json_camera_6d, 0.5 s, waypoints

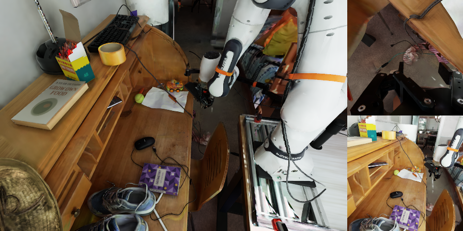R 172 -71 1034, 1 58 82, -55 -68 48, 66. Camera 925, 0 -69 -72
{"arm": {"position": [0.172, -0.071, 1.034], "rotation": [-0.833, 0.455, -0.314, -0.553, -0.679, 0.483], "gripper": 0.066}}

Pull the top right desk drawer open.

{"arm": {"position": [0.166, -0.011, 1.146], "rotation": [-0.959, -0.069, -0.274, -0.096, -0.833, 0.545], "gripper": 0.066}}
